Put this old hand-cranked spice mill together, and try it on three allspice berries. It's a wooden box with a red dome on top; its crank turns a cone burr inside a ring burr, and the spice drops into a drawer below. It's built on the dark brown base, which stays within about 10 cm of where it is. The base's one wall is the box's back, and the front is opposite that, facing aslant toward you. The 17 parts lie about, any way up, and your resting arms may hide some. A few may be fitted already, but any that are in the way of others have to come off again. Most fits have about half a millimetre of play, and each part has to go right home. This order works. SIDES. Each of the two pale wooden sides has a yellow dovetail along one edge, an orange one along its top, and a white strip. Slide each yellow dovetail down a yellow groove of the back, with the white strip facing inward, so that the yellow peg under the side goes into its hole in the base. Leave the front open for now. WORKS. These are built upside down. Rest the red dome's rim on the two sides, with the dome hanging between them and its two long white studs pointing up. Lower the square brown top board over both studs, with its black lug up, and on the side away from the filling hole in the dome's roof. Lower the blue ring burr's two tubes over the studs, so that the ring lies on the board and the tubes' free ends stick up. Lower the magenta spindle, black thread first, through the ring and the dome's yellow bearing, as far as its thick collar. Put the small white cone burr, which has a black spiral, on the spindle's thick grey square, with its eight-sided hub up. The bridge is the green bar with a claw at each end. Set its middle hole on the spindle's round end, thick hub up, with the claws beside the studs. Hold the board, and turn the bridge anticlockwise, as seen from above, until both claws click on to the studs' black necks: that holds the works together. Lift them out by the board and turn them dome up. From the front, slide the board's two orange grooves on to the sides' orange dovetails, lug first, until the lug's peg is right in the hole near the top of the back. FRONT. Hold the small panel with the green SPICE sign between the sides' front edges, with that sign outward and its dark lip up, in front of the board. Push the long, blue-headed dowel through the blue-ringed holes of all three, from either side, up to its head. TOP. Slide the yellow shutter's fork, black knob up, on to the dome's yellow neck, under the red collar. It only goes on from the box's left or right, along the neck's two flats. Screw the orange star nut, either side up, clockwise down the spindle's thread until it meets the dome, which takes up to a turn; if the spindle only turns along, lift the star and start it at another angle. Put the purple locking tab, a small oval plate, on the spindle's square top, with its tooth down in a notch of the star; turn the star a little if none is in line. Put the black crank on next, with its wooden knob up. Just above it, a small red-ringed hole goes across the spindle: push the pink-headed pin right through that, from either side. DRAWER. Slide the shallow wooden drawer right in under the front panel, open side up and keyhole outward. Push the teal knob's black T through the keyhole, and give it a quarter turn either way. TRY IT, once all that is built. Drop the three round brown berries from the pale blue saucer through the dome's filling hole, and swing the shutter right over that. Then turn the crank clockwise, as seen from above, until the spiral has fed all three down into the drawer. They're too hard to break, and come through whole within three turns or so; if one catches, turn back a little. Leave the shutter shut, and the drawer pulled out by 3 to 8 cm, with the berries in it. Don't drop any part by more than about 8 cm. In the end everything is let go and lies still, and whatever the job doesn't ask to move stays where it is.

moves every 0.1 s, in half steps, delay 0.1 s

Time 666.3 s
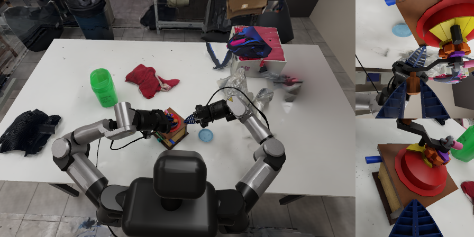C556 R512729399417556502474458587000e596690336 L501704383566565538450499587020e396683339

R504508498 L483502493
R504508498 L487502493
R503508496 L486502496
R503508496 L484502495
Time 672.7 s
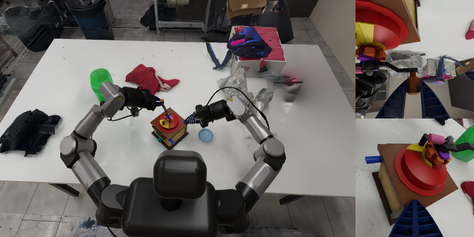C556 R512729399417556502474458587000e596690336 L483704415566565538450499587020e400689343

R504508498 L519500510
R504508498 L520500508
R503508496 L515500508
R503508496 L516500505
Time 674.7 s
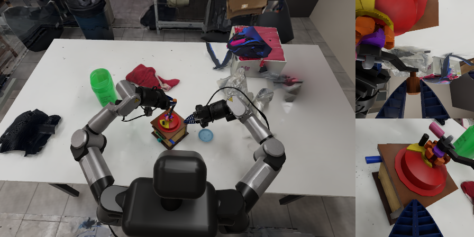C556 R512729399417556502474458587000e596690336 L500704415566565538450500587020e410688349

R504508498 L519498490
R504508498 L519500490
R503508496 L516500492
R503508496 L515500490
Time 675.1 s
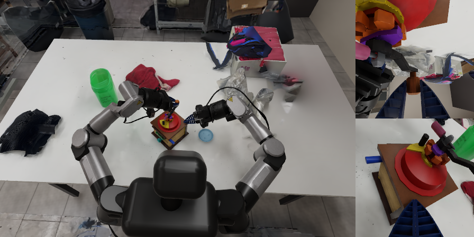C556 R512729399417556502474458587000e596690336 L503704413566565538450500587020e411687350

R504508498 L514500488
R504508498 L515500485
R503508496 L515500485
R503508496 L512500489
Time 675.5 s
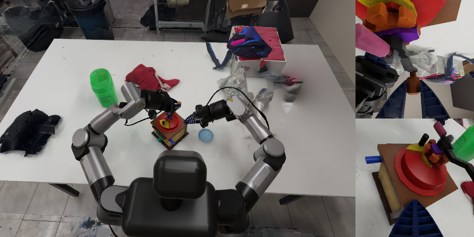C556 R512729399417556502474458587000e596690336 L506704410566565538450500587020e411687350

R504508498 L511500487
R504508498 L510500485
R503508496 L512500484
R503508496 L510500485
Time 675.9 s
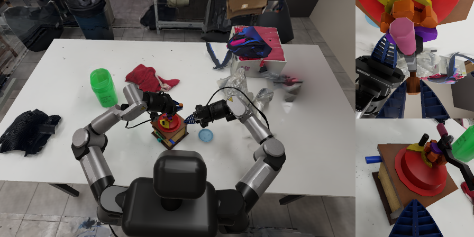C556 R512729399417556502474458587000e596690336 L508704407566565538450500587020e411687350

R504508498 L508500489
R504508498 L505500488
R503508496 L505498484
R503508496 L504500482
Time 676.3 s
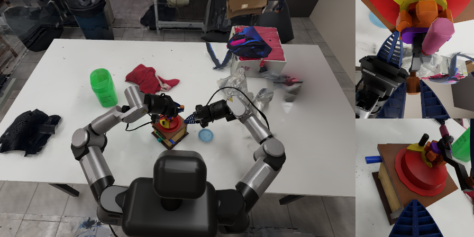C556 R512729399417556502474458587000e596690336 L510704404566565538450500587020e411686350

R504508498 L505500484
R504508498 L503500489
R503508496 L502500487
R503508496 L501498484
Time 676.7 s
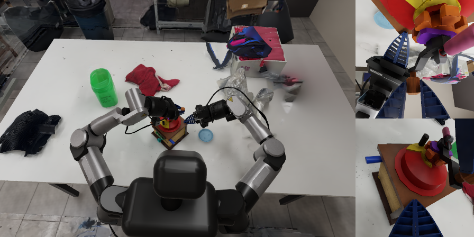C556 R512729399417556502474458587000e596690336 L510704401566565538450500587020e410686349

R504508498 L501498481
R504508498 L500498482e496510500
R503508496 L500498487e498510501
R503508496 L500500487
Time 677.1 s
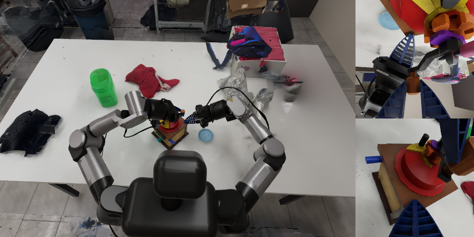C556 R512729399417556502474458587000e596690336 L510704397566565538450500587020e408686349

R504508498 L499500485
R504508498 L495500482
R503508496 L495500482
R503508496 L497500486
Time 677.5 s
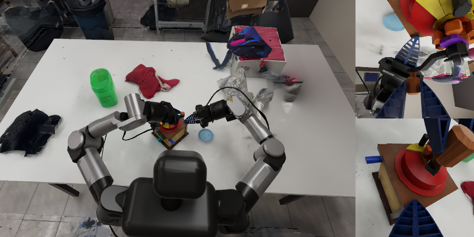C556 R512729399417556502474458587000e596690336 L510704394566565538450500587020e407687348

R504508498 L495500487
R504508498 L493500486
R503508496 L492500484
R503508496 L492498484
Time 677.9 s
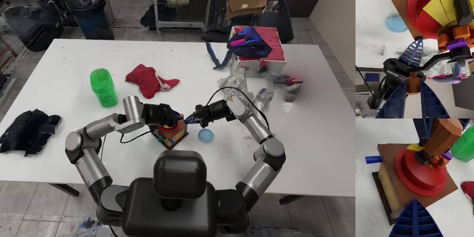C556 R512729399417556502474458587000e596690336 L508704391566565538450499587020e405686346

R504508498 L493498488
R504508498 L492498489
R503508496 L488500486
R503508496 L488500486
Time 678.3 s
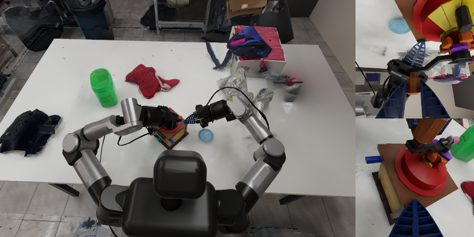C556 R512729399417556502474458587000e596690336 L506704388566565538450499587020e403686345

R504508498 L488500486
R504508498 L490500490
R503508496 L489498492
R503508496 L486498491
